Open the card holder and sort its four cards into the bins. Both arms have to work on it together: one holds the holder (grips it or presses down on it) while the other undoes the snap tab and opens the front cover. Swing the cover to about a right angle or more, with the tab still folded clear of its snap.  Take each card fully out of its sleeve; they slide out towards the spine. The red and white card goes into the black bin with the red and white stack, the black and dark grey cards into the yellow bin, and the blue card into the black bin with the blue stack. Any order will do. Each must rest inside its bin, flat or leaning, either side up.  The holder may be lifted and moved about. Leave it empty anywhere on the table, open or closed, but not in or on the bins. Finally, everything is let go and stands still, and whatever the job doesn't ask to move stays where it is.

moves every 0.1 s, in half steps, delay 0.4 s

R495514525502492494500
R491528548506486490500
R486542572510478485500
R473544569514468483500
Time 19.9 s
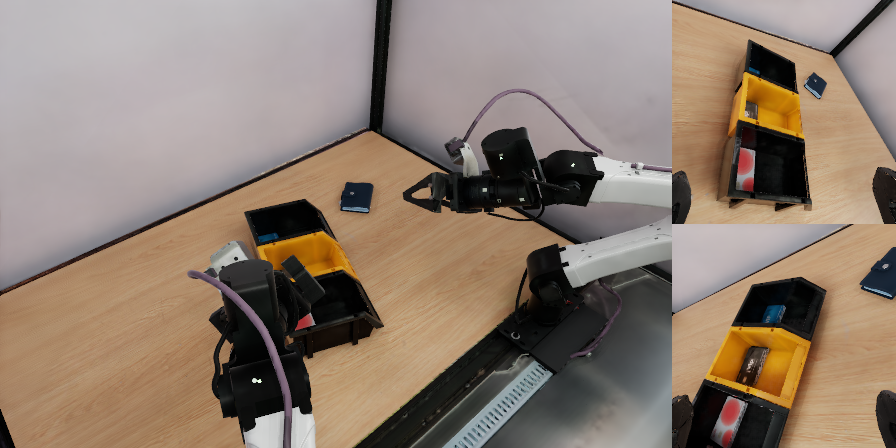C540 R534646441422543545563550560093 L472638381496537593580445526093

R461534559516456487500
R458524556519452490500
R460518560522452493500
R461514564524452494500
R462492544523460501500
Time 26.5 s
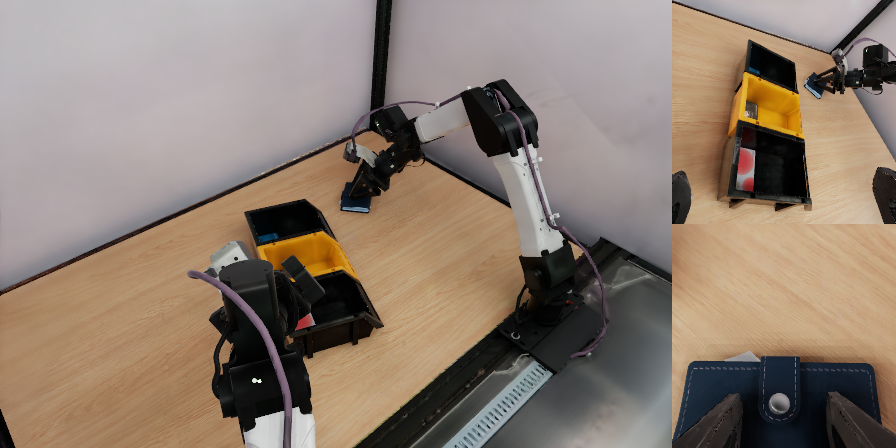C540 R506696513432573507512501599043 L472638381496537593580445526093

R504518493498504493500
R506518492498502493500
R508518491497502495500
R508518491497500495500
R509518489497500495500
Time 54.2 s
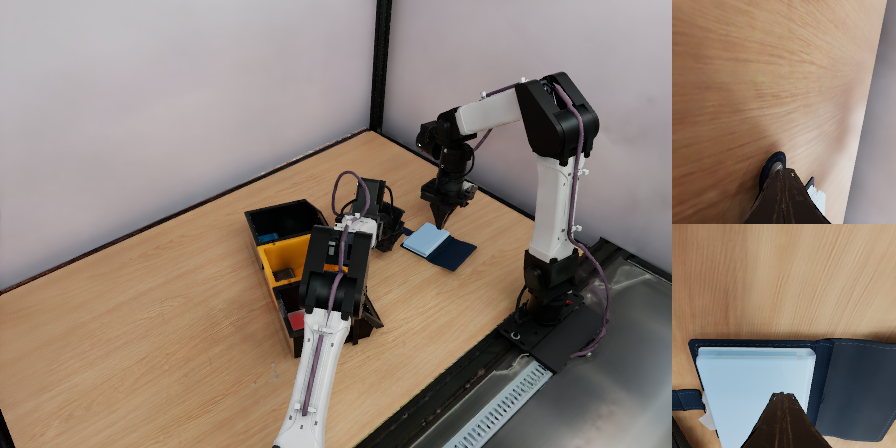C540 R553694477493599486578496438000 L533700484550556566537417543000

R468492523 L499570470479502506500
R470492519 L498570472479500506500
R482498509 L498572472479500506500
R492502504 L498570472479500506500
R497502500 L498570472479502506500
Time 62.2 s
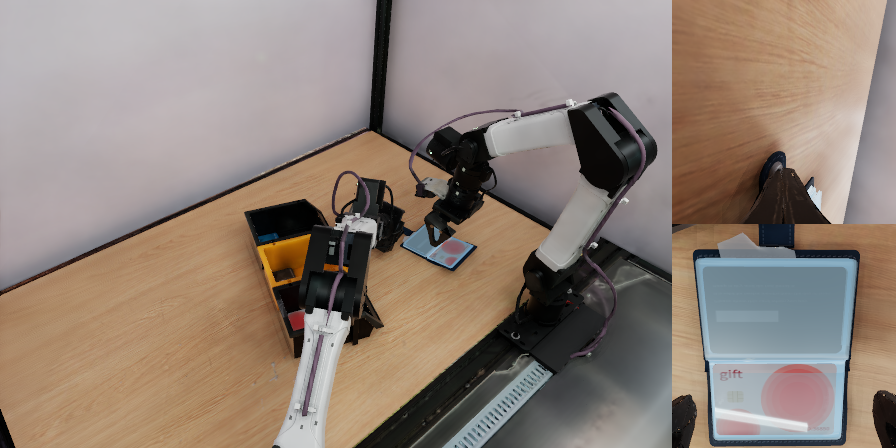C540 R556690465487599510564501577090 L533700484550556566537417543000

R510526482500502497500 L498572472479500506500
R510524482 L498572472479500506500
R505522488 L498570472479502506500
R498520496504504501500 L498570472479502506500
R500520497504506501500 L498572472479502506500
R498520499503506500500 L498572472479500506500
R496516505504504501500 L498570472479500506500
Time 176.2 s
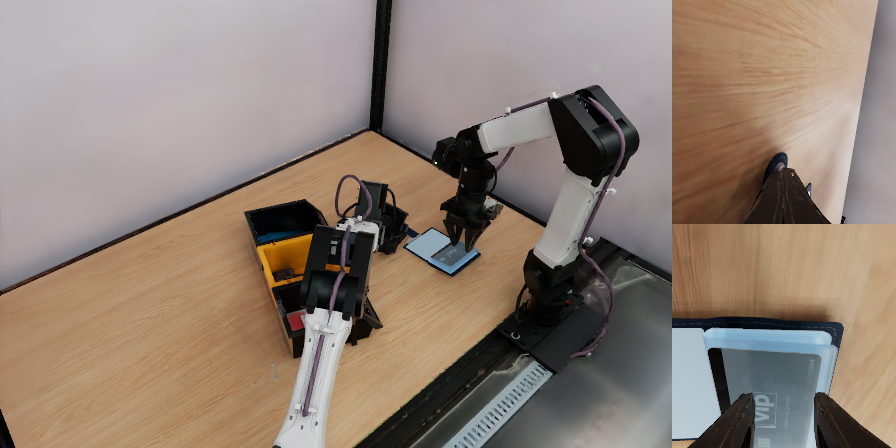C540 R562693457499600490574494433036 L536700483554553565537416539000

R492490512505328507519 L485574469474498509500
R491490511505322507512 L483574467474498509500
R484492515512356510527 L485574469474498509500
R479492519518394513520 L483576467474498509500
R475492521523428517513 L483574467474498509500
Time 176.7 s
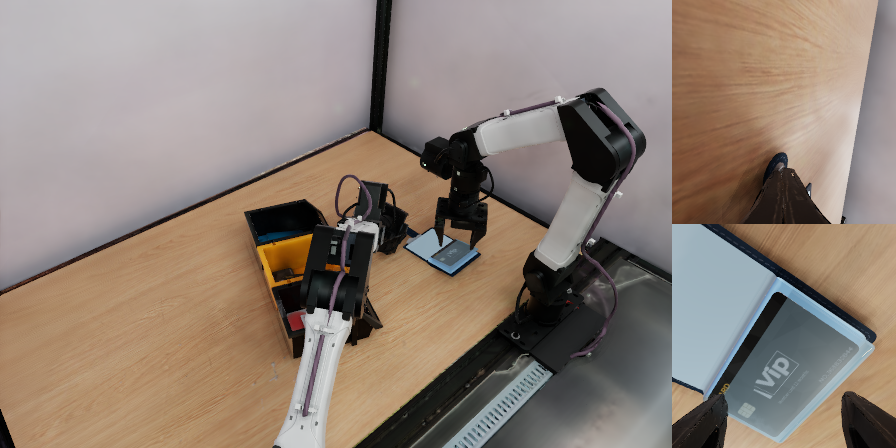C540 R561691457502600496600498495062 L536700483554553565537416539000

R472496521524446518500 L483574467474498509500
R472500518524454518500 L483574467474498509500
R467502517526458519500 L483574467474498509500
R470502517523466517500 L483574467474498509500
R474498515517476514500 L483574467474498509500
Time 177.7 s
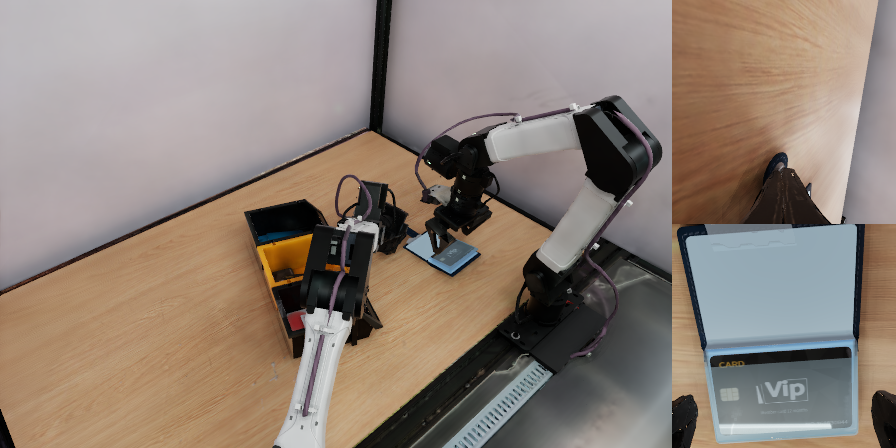C540 R558691460493599508577501564089 L536700483554553565537416539000

R490498505503494505500 L485574469474498509500
R495500503 L483576467474498509500
R497500500 L483574467474498509500
L483574467474498509500
L483574467474498509500
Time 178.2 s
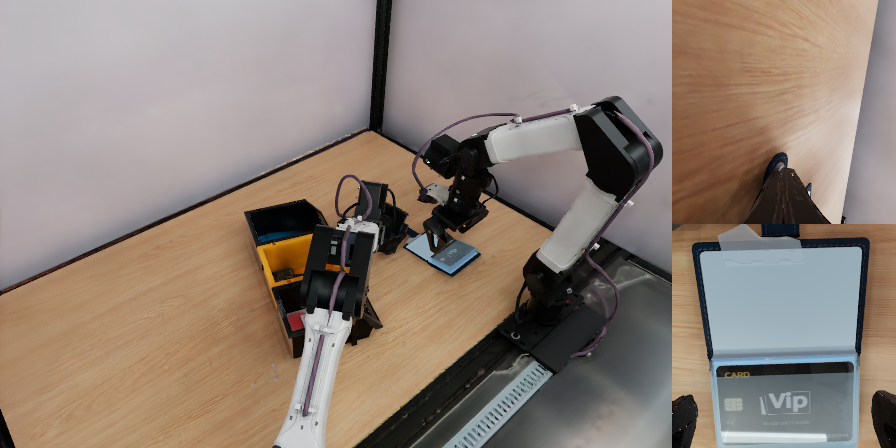C540 R556691461490599511574500567089 L536700483554553565537416539000

L483574467474498509500
R509510489 L483576467474498509500
R514518483 L483574467474498509500
R514518483 L485574469474498509500
R512516486 L483574467474498509500
R506514492 L483576467474498509500
R506516492 L483574467474498509500
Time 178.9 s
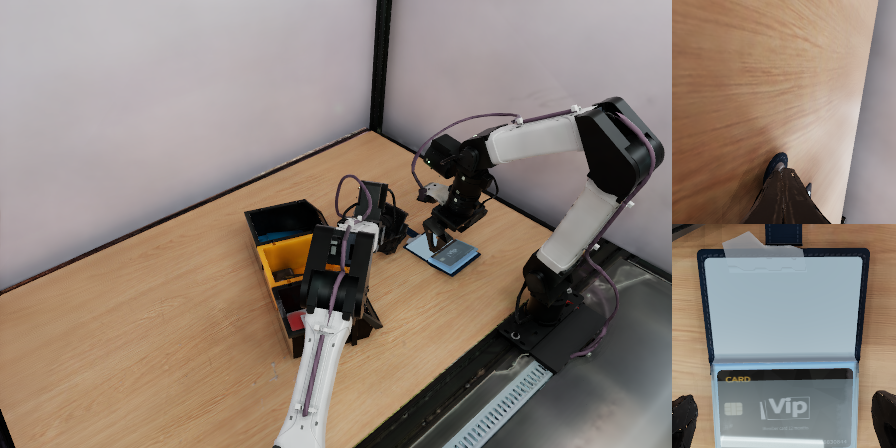C540 R557693459490599511573500568089 L536700483554553565537416539000

R504518495 L483574467474498509500
R499516502 L483574467474498509500
R496514505 L485574469474498509500
R496516505 L485576469474498509500
R499520502 L483574467474498509500
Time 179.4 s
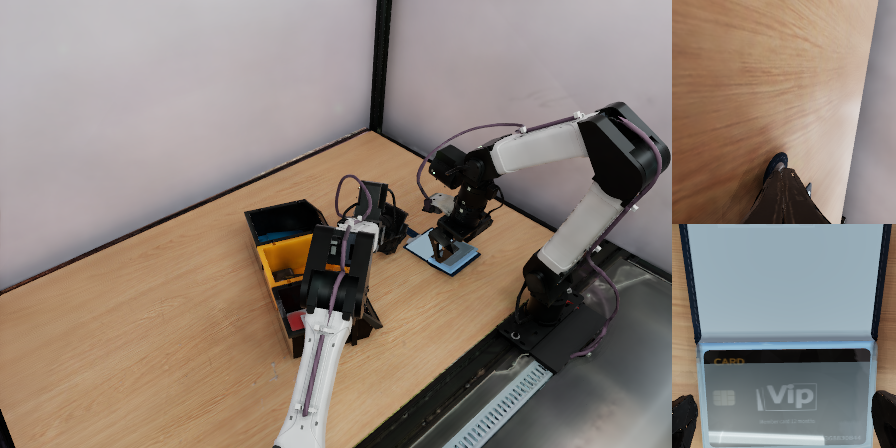C540 R559696457490599510573500568089 L536700483554553565537416539000

R500518500 L483574467474498509500
R503516497 L485574469474498509500
R504516495 L485574469474498509500
R504514495 L483574467474498509500
R505514494 L483574467474498509500
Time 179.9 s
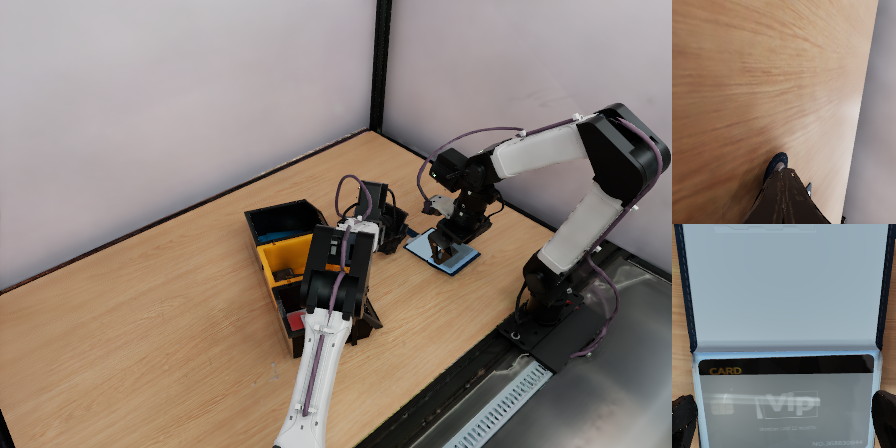C540 R558697458488598513573500568089 L536700483554553565537416539000

R505514494 L485574469474498509500
R505514494 L483574467474498509500
R505514494 L483574467474498509500
R506514492495502496495 L485574469474498509500
R505514494497502497495 L483574467474498509500
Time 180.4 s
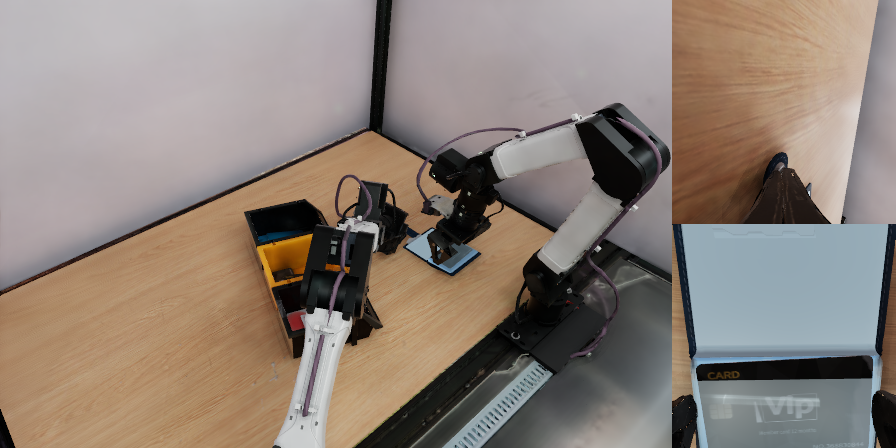C540 R558697458488598513573500568089 L536700483554553565537416539000

R506514492494502498494 L483574467474498509500
R509514489493502496494 L483576467474498509500
R509514489493502496495 L485574469474498509500
R508512488493502496495 L483574467474498509500
R509512487493502496507 L485574469474498509500
R509512487493502496500 L483574467474498509500
R509512487494502495500 L483576467474498509500
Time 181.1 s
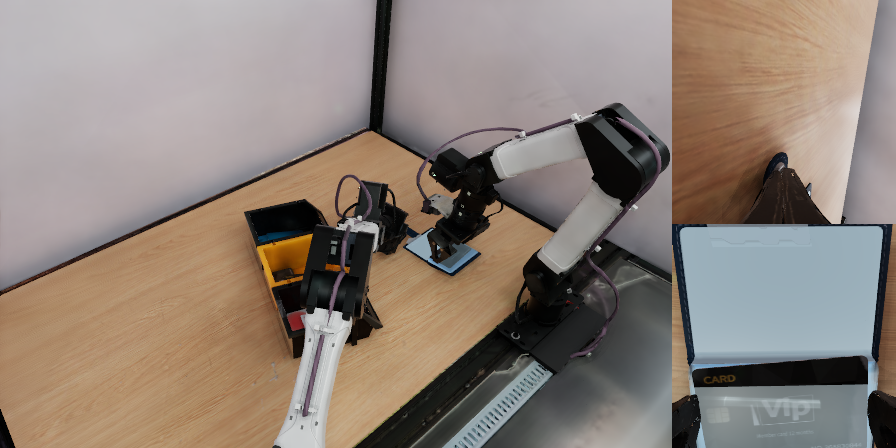C540 R558697459487598514574500568084 L536700483554553565537416539000

R509512487493502496500 L485574469474498509500
R509512487493502496500 L485574469474498509500
R509512487494502495500 L483576467474498509500
R509512487494502495500 L483576467474498509500
R509512487493502496500 L483574467474498509500
R510512488493502496500 L483574467474498509500
R508508491494502495500 L483574467474498509500
R504502493494502495500 L485574469474498509500
R501496496493502496500 L483576467474498509500
R498490499493502496500 L485574469474498509500
R492490506494502495500 L485574469474498509500
R485490511 L483574467474498509500
R480488517 L485574469474498509500
R479488522 L483576467474498509500
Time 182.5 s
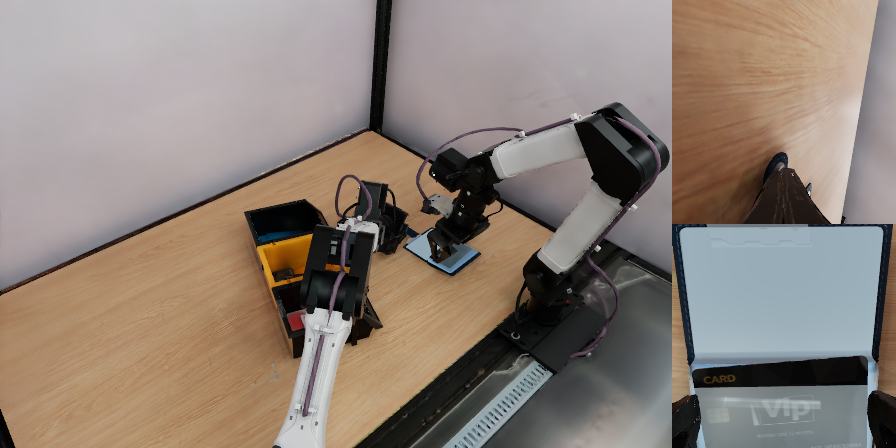C540 R558697459488598513574500568084 L536700483554553565537416539000

R476488525 L485576469474498509500
R475486526 L483574467474498509500
R476476525 L485574469474498509500
R480466520 L485574469474498509500
R488452511 L483574467474498509500
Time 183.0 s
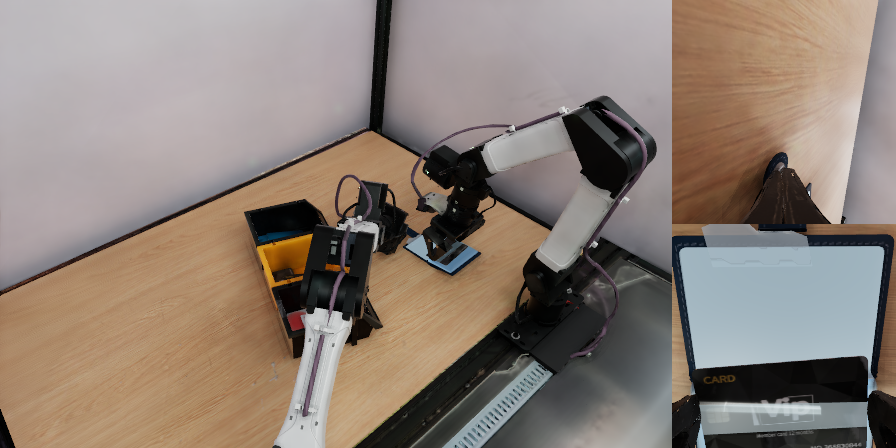C540 R556697462490599511574500568084 L536700483554553565537416539000

R496442502 L483576467474498509500
R498450499 L485574469474498509500
R498458499 L485574469474498509500
R495466503 L485574469474498509500
R493474505 L485576469474498509500
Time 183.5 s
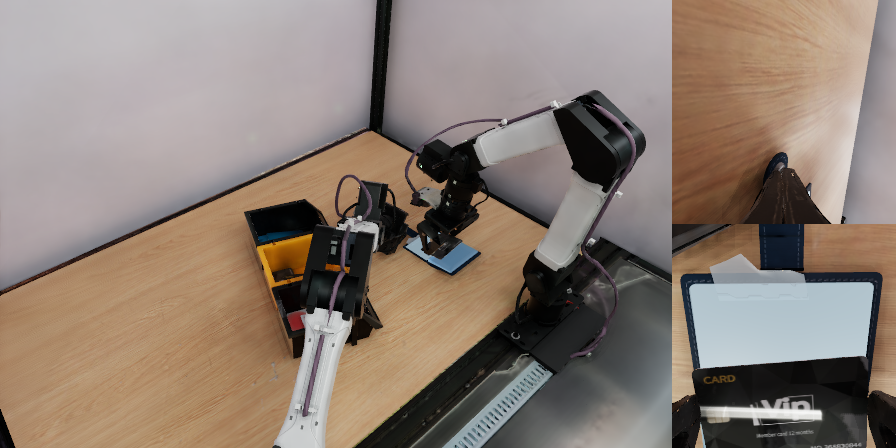C540 R554695464490599510574500568084 L536700483554553565537416539000

R492474506503502505500 L483576467474498509500
R491472508503502505500 L483574467474498509500
R491476508505502504500 L485574469474498509500
R492482506 L485576469474498509500
R499494502 L485574469474498509500
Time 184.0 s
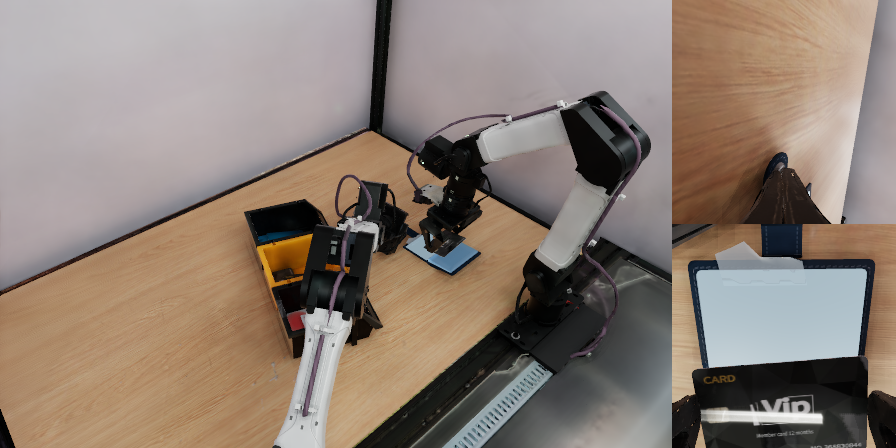C540 R555693463491599509574500568084 L536700483554553565537416539000

L485574469474498509500
L485574469474498509500
L485574469474498509500
L483576467474498509500
L483552467474498509500
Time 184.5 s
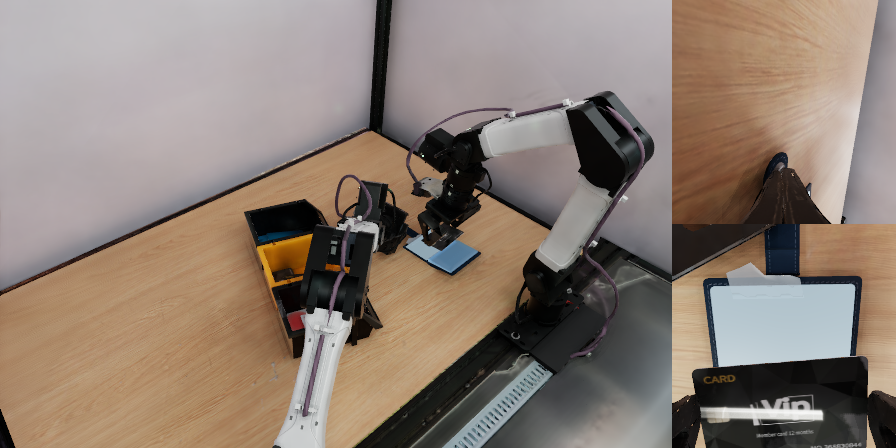C540 R553689464489599511574501567084 L536700483554553565537416539000

L480528468474498509500
L477498468474498509500
L475470468475498511500
L474460475479498509500
L469438468489498509500
L465408467501496508500
L466402472506496508500
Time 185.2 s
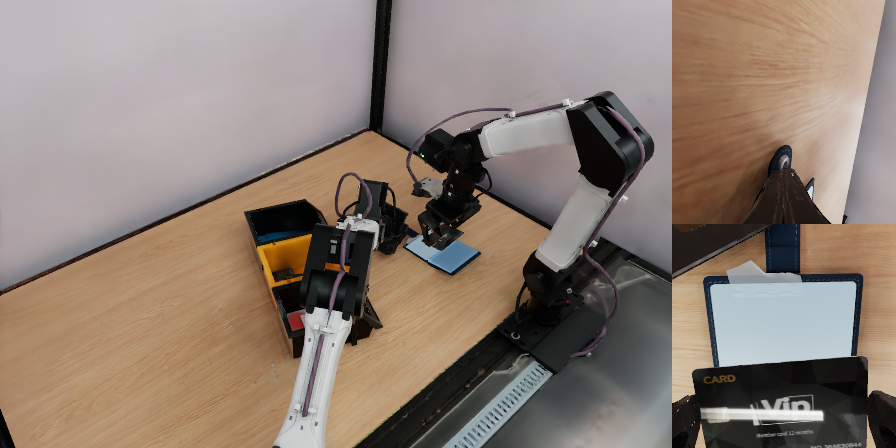C540 R553689464489599511574501567084 L535700480553558562539419544000

L459390471515496507500
L454380474525496508500
L447380463529496509500
L445366472538496508500
L449356480543496508500
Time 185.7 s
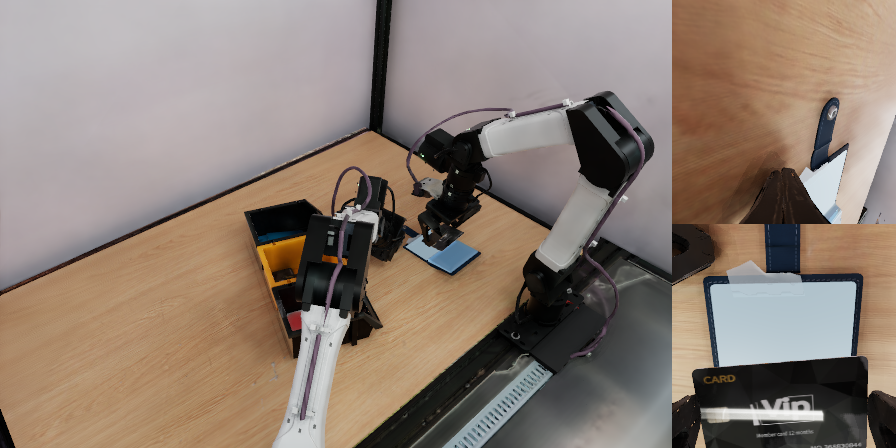C540 R553689464489599511574501567084 L531698470547570554544428555000

L450358481546496508500
L465376501541496504500
R485496496500502503500 L463382500540496505514
R474490491499504504500 L461386496539496507509
R461486488499508504500 L451390474538496511508
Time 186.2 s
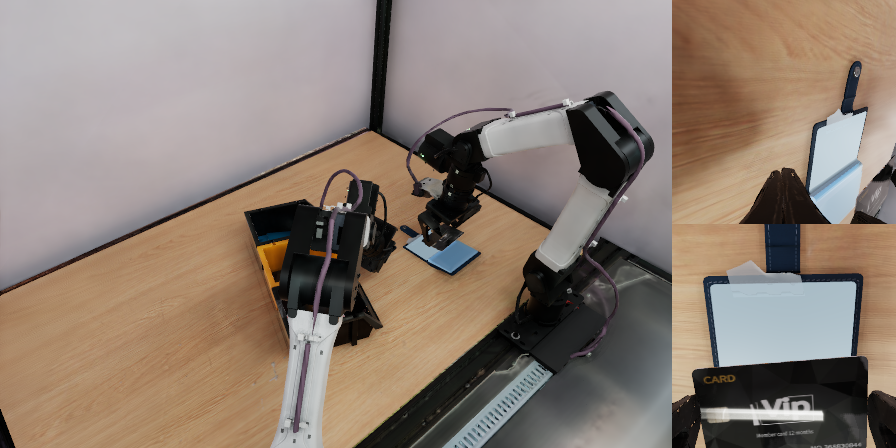C540 R553689464489599511574501567084 L522692454541573554549432555000

R468486494499508504500 L461390490536496507500
R456478497499512504500 L461380496540496508511
R447474494498514506500 L460384492542496509511
R435472487496516505500 L451394471539496512508
R454480490496514505500 L459402486535496508500
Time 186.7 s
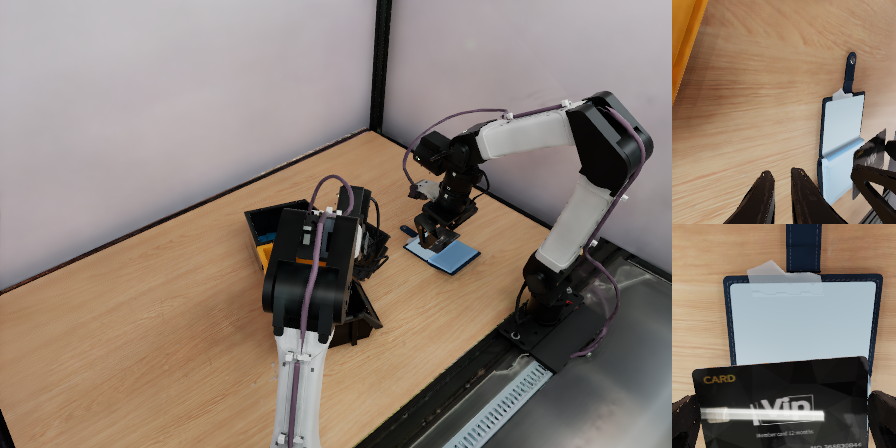C540 R549689461488599511574502567084 L515685443536572559552432552009

R458482488495516503500 L460392492539496510513
R456482487493518502500 L458394488538496511512
R438474484495518503500 L450402466537494515508
R449480489496514502500 L460406482533496510500
R452482488496516502500 L459402484535494511513
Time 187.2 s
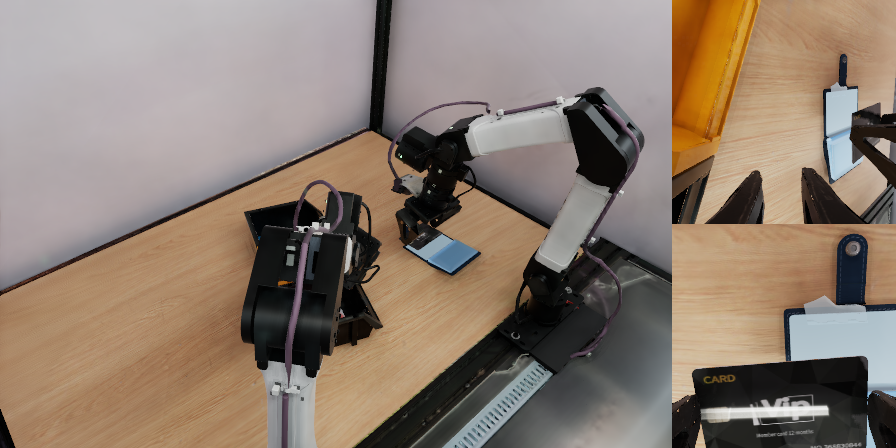C540 R540685459484598512577505563084 L509677434530569566556431546024

R455482488494518500500 L456410478534494513513
R442478485494520500500 L448416459531494516508
R454482490497516500500 L458418475529494512500
R457482489497518500500 L458412475531494513512
R457482489496518499500 L456420471528494513512
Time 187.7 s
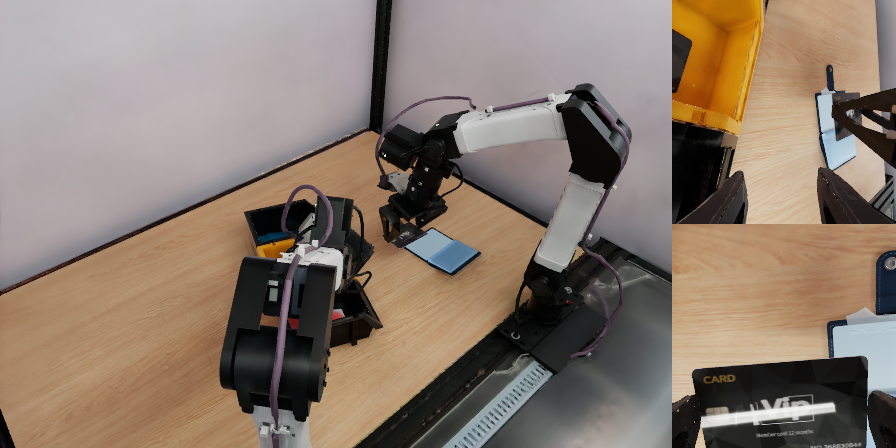C540 R530681456481598511581509558084 L503670424524565572561432541043

R442478488497518500500 L448430450525494516508
R455482494498514499500 L456430468524494512500
R454486492498516499500 L458426467525496514513
R451488490498518499500 L457430464524496515513
R435484487500520500500 L449436446523494519508
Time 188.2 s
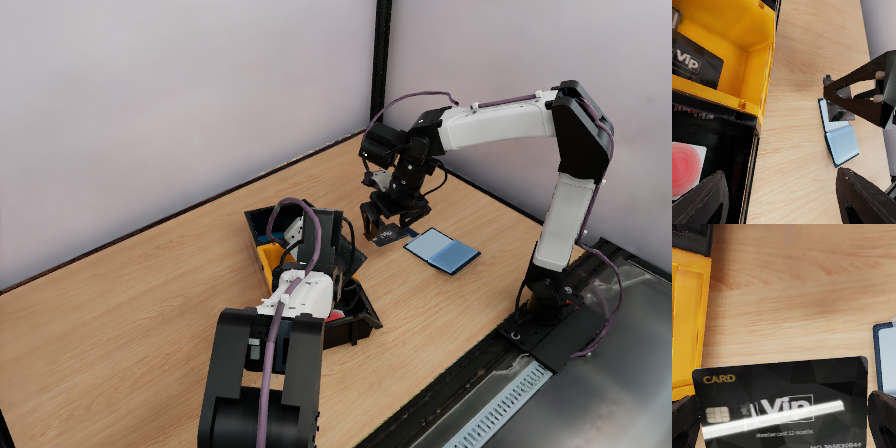C540 R518676452478597510584514553084 L495663414517560578565434537055

R450490491500516500500 L460438461521494515500
R447492492500516500500 L460434461521496515512
R441494492498518499500 L457440458520496517512
R422490487500520500500 L449442443519494518508
R439494488500516500500 L464444456520496514500
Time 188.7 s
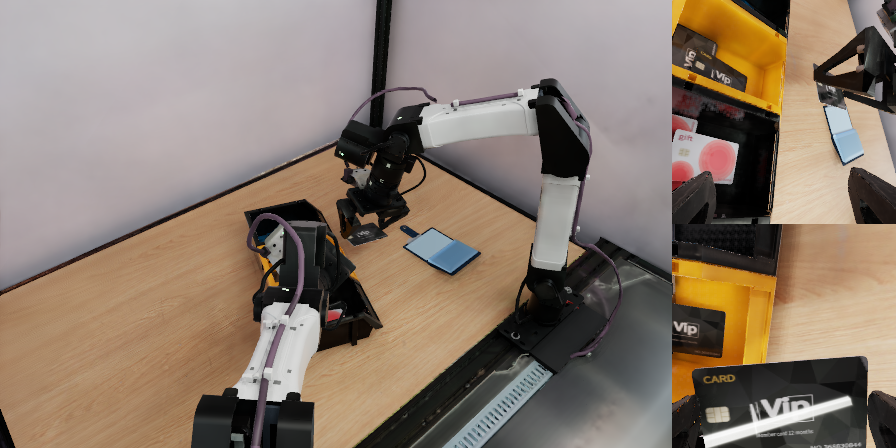C540 R507673447475596510586518547084 L488655403511554583570436532068

R447500489500516500500 L467440456520498514513
R448502493500518497500 L465446455518498516513
R431502491500518500500 L455442441519498518508
R431524489500516500500 L458438435519500518500
R442548491501514498500 L463432432521502518500
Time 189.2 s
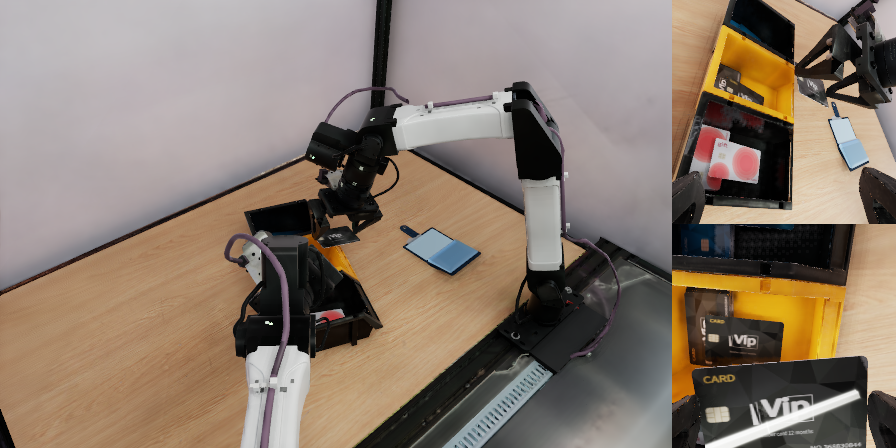C540 R495672443473596509589521541084 L481648393503547588574440530083

R465570501501512496500 L482448456517506514500
R468572513504510498500 L498458480512510510500
R474564518504508501500 L513464500510512506500
R484546515506506500500 L513462506512510505500
R491548513504504498500 L508458506513508503500
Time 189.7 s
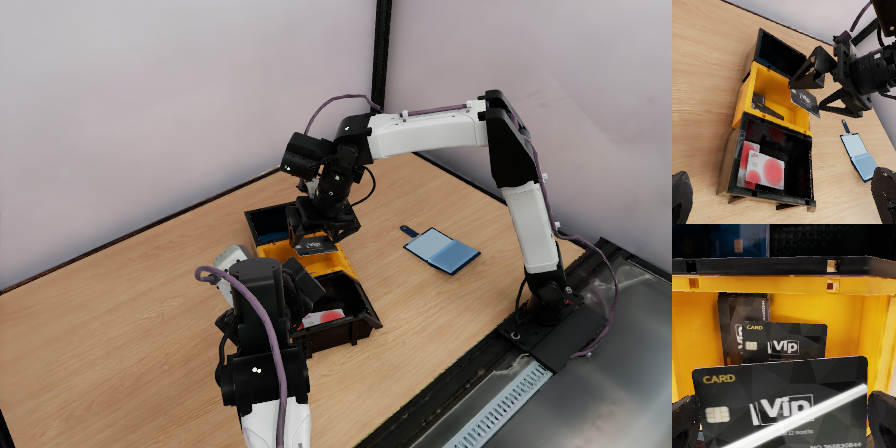C540 R484677439474596509591521535084 L470643381491541591577445533092

R491546513505504497500 L508456506513506503500
R494550513505504497500 L505456507513506503500
R495548512504504495500 L502460507513502503500
R498544512504504495500 L498470506510500503500
R498540512504504495500 L498482506506500502500
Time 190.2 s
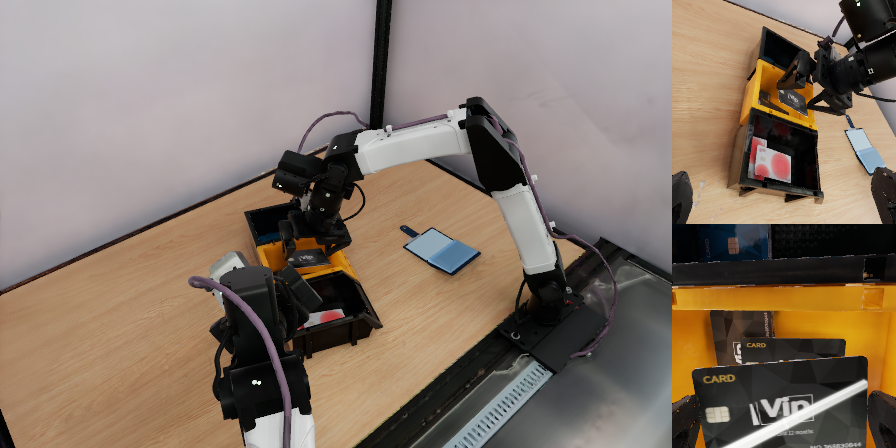C540 R481684440473596509592523533084 L472643380495542591579446529092

R498538512505502497500 L497488503
R499540510504502495500 L497492503
R499540510504502495500
R499534510504502495500
R502530510504502495500
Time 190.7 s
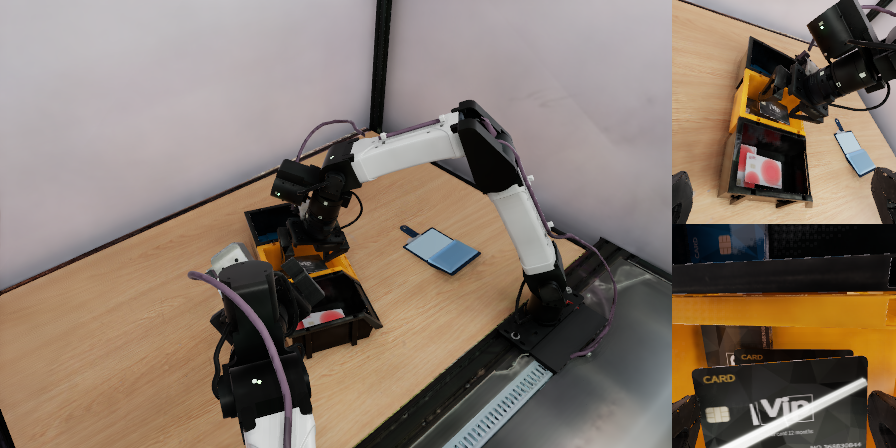C540 R480688440473596510592523533084 L472638380496538592580446526092

R504524508504502495500
R505524510504502495500
R505522510504502495500
R505522510504502495500
R504520508504502495514
